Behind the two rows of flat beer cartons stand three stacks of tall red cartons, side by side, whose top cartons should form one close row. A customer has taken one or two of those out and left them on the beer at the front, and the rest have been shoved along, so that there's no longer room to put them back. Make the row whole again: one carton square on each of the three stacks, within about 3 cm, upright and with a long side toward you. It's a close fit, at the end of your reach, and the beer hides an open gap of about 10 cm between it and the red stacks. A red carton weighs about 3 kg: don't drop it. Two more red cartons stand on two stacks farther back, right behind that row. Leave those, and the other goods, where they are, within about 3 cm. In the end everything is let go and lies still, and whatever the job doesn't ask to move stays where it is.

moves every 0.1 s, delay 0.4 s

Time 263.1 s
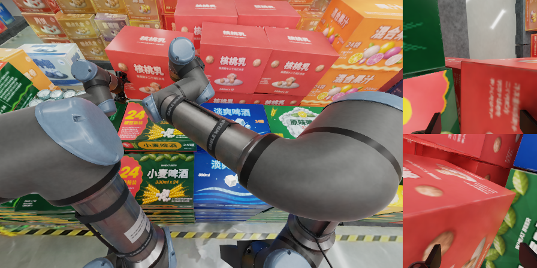C556 R472623409483580558523560423088 L405645417505580560507440580087

R500500501 L501501504
L501501504
R500500501 L501501504
R500500501 L500501504
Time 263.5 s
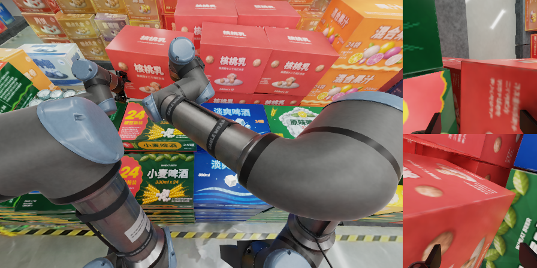C556 R472623409483580558523560423088 L405645418504580560507440580087

R500500500 L500500500
hold
hold
hold
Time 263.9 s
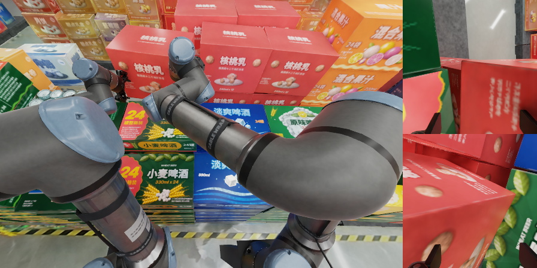C556 R472623409483580558523560423088 L405645419505580560507440580087

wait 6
R500500501 L500501499
L500502499
R500500501 L500502499
R500500501 L500502500
R500500502 L500502501
L500501502
R500501502 L500501503
R500501502 L501501504
L501501504
L501501504
L501501504
R500500501 L501501504
